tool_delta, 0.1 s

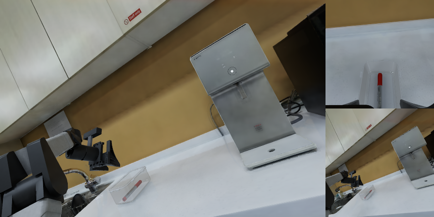R -304 106 711, 36 54 76, 89 4 -45, 73. Camera 267, 2 -4 100, 89 45 0

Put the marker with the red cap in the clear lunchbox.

R500507491498500499501
